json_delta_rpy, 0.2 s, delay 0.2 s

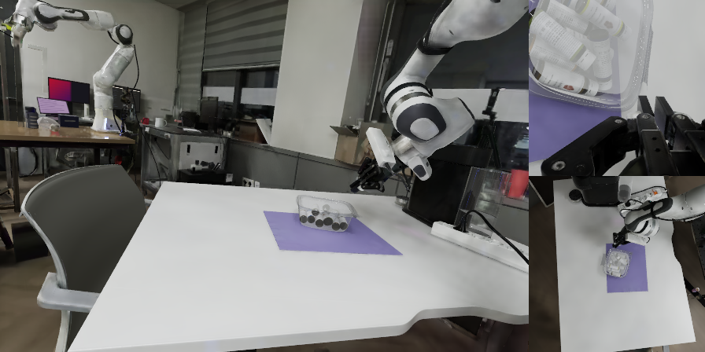R 688 -129 124, 61 29 -74, 79 -17 59, 12. Camera -2 382 289, 94 -28 -20, -26 -96 13

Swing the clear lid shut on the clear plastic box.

{"arm": {"position": {"x": -5.0, "y": -12.2, "z": 23.4}, "rotation": {"roll": 0.0, "pitch": -0.1, "yaw": -0.1}, "grip": 0.79}}
